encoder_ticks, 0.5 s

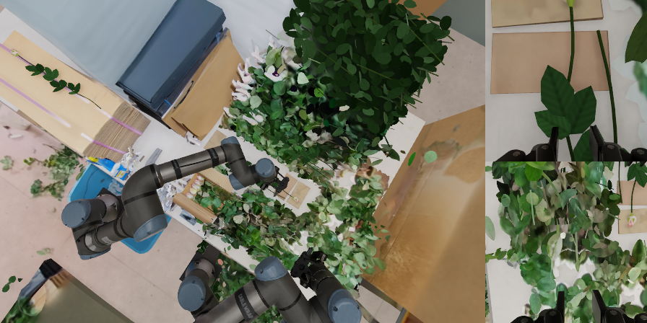R joints -113 -86 -95 -87 93 -111, 389 -598 321, 5 3 -100, 100 -3 5, 30. L joints -125 -148 -50 -64 78 58, 598 -353 23, -2 -25 -97, -100 7 0, 34. Camera 485 -245 1186, 10 6 -99, 54 -84 0
763,1067,967,1060,3103,782,30,622,361,1480,1318,2931,2706,34

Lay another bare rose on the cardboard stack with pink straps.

763,1067,967,1060,3103,782,31,622,355,1480,1323,2931,2705,21
